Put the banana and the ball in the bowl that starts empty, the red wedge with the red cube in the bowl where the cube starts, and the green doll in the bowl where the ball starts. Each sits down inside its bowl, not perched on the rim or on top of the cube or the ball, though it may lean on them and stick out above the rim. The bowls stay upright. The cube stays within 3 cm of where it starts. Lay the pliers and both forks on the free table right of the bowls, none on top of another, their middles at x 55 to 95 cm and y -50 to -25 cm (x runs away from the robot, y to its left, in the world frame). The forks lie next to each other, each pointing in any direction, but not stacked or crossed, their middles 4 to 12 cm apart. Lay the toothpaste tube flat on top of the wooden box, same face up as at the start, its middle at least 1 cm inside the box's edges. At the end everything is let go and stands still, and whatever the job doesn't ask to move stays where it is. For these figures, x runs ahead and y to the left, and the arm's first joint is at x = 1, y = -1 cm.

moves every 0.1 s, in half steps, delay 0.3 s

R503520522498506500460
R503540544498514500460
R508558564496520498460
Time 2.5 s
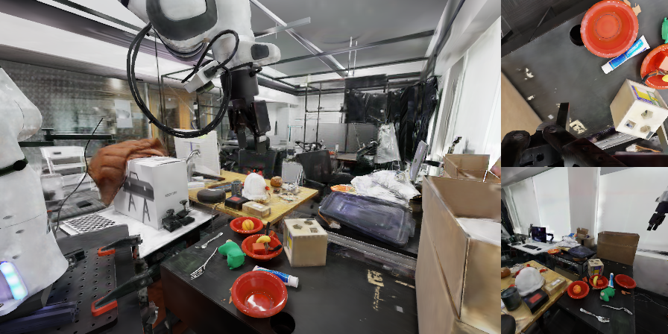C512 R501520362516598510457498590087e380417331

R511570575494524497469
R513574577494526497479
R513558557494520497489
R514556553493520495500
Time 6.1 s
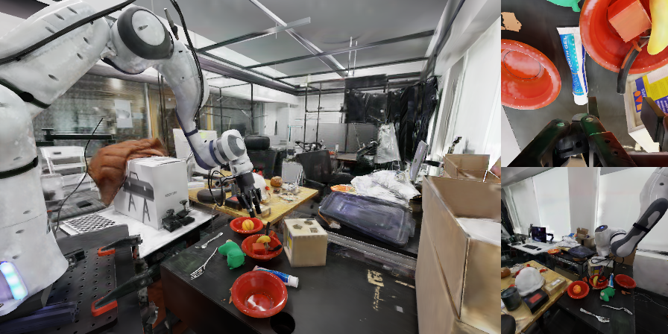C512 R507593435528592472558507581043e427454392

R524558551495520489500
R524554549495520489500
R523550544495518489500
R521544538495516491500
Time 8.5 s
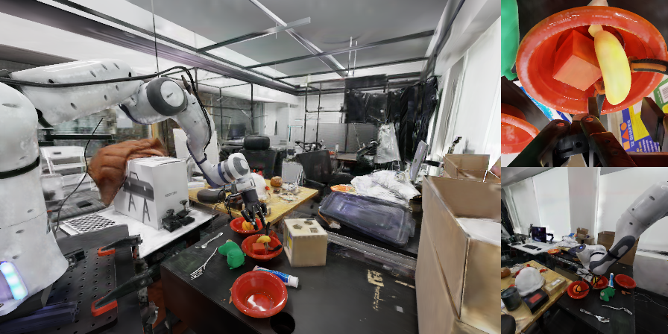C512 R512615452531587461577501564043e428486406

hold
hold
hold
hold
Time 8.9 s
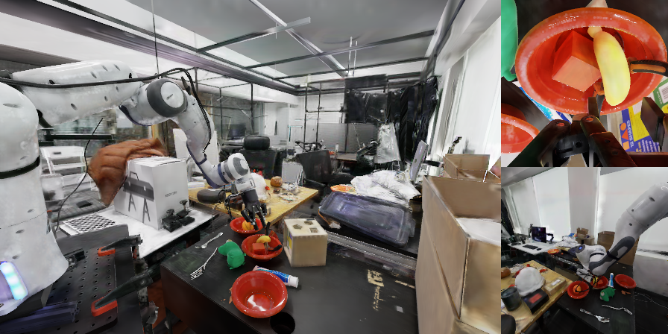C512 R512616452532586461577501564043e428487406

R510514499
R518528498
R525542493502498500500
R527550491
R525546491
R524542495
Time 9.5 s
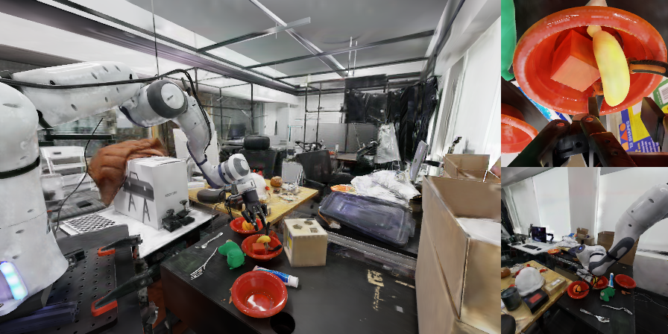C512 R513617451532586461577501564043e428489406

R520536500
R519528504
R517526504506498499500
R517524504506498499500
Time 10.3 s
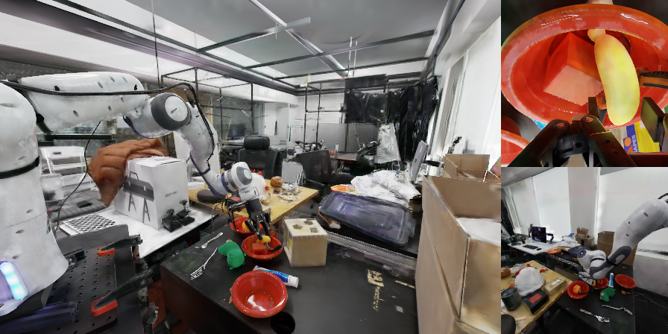C512 R517625448531586459577502564043e430497405

R513516505506498499500
R511514505506498499500
R508514503506498499500
R508512503506498499500
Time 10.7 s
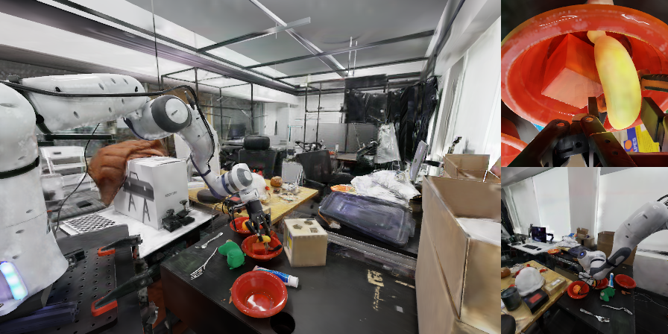C512 R517627447531586459577502564043e431498405

R509510505506498499500
R509510507508498499500
R507508507508498499500
R506508503
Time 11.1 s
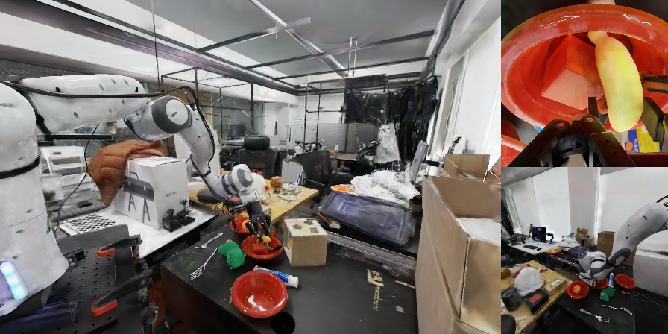C512 R517627447532585459577503564043e431499405

R502506500
hold
hold
R494500501
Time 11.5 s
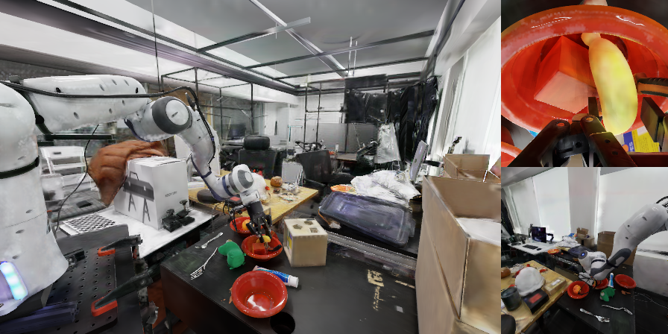C512 R518628448532586461576500565043e431499405

R494498501
R494498499
R494498499
R494498499
R496498498
R496496500
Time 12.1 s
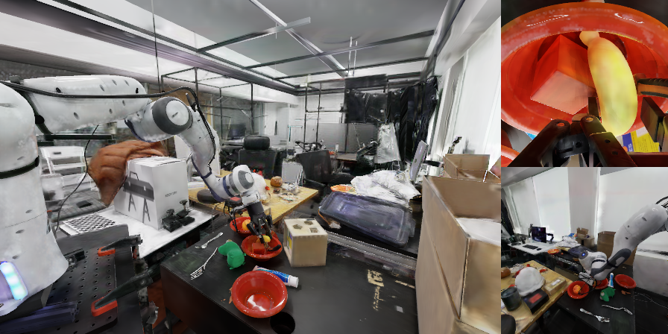C512 R519629448532587462576500565043e431500404

R496496500
R496496500
R498496500
R498494500
R500494498
R500496498
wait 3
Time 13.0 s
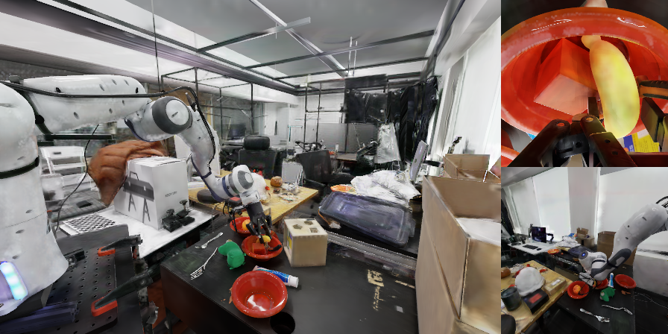C512 R518629448532587462576500565043e431499405

R502500498498500500460
R502500498498500500460
R502498498498500500461
R502498498498500500470
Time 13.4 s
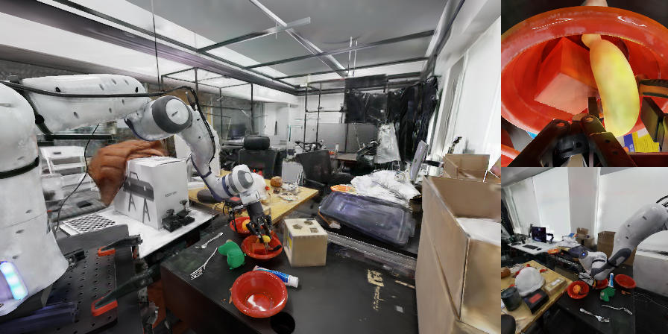C512 R518629448532587462576500565041e431499405

R502500498498500500473
R502500498498500500473
R502480498498500500473
R502460498
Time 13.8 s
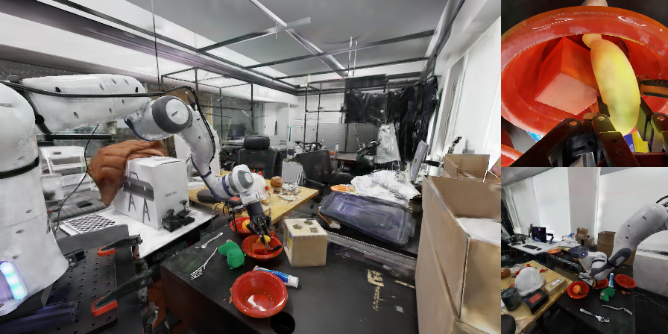C512 R518628448532587462576500565027e431498405

R500418498498498502490
R497384494
R492360471499488508490
R487350443498482514490
R480376416498478516490
R478408400500478518490
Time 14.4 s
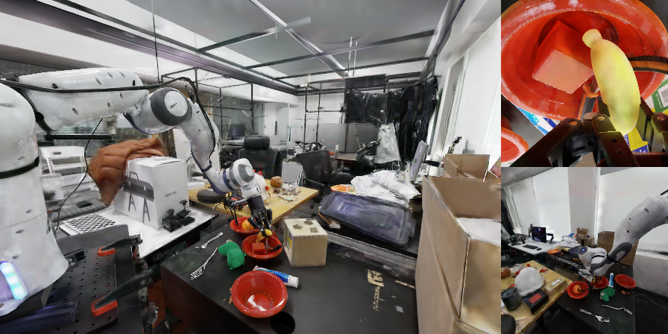C512 R520619449532587463576499565027e431491404

R477438394504478518490
R480466416504482514490
R480480418506480513490
R482488420506478513490
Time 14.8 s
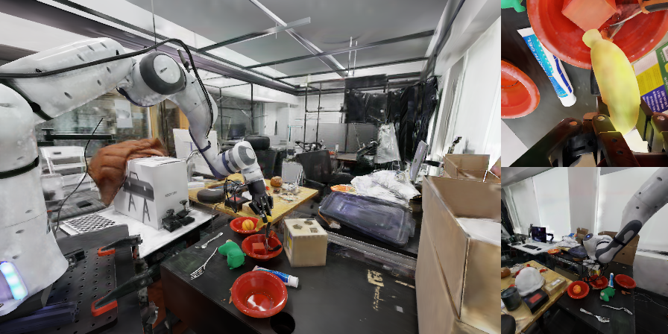C512 R519601440529588464570506571027e430471400

R485490411506476513490
R491490429505482509490
R493494426507482509490
R493500424507480511490
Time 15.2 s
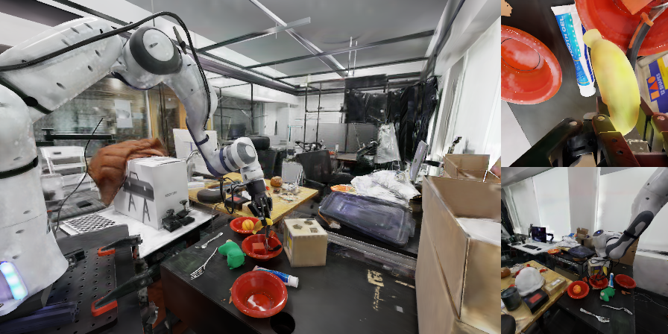C512 R516598427526590466564510576027e431461394

R494506414507476511490
R498506430507480509490
R500514430507482509490
R500522432507480509490
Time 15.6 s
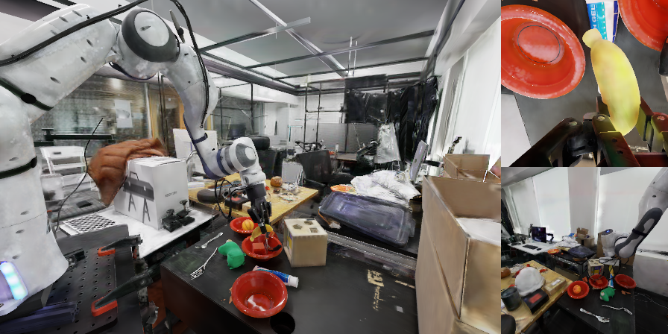C512 R515599415523592469557513581027e432456388

R499530428509478509490
R501524441509482507490
R503534443509482507490
R504538451507482507490
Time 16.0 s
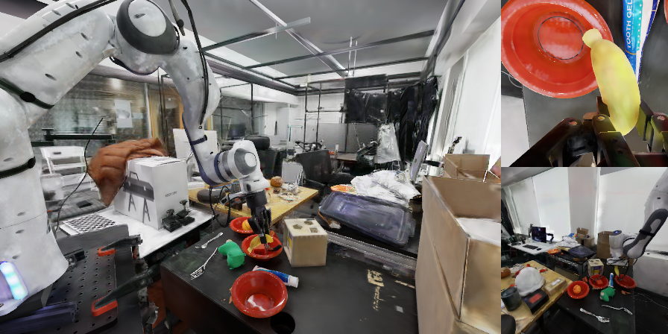C512 R513602403520594472549515586027e435453383

R505542457507482505490
R510548467507484505490
R513550474506486503490
R516546484506488501490
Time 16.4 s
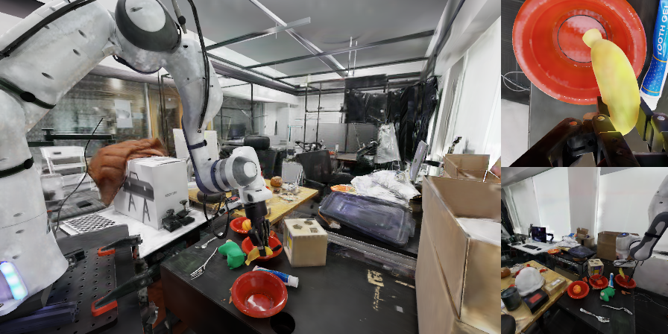C512 R511607394518595475541516590027e439454379

R517542490506490501490
R519536494506492499490
R522532497504492500490
R524528499504492500490
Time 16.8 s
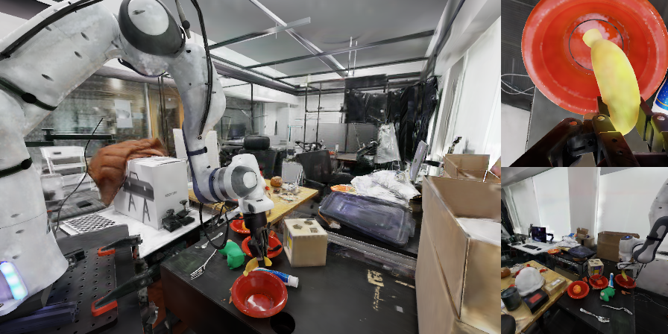C512 R510613389516596477536516592027e442456377

R526528499504494498490
R530526500506494497490
R532524500506494497490
R532522502504494498490
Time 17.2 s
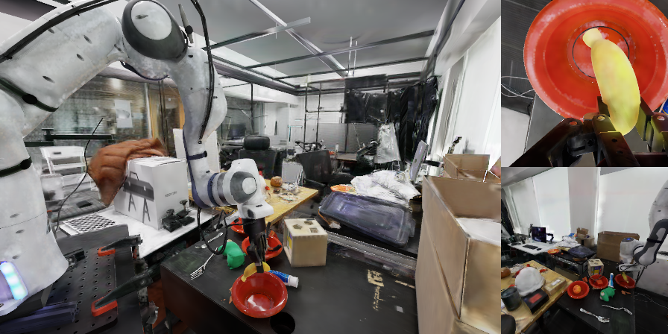C512 R509616388514597478534516593027e443458377

R532520502504496498490
R533518504503496496490
R531516504503496496490
R531514504503496496490
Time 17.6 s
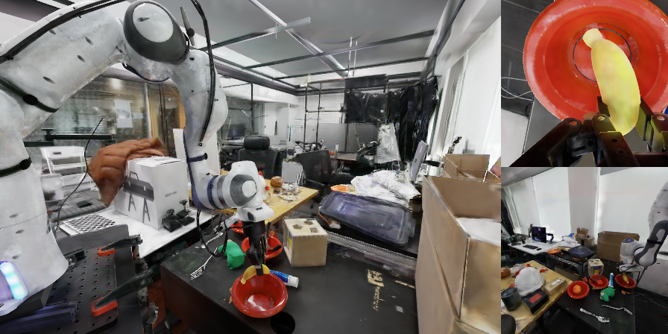C512 R509618387514597479533516593027e444459376

R531514504503496496490
R531514504503496496490
R528512501
R520510498
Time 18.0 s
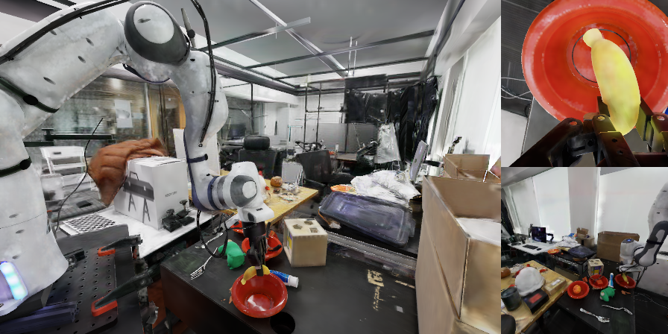C512 R509618387514597479533515593027e444460376

R512506497
R504502500
hold
R498496500
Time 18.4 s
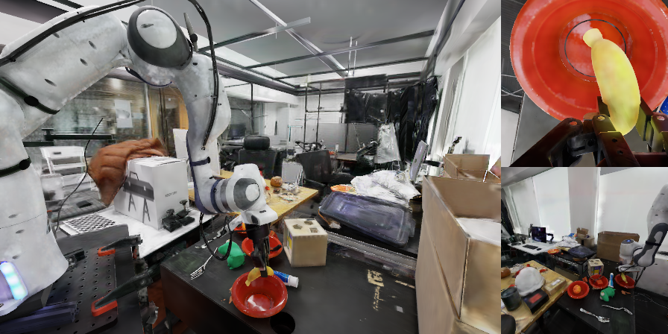C512 R512620388516597481532513594027e446462376

R498494500
R498496500
R498496500
R498496500
R498496500
R498496500
R498496498
R498496498
R498496498
R498496498
R498496498
R498496498
R498496498
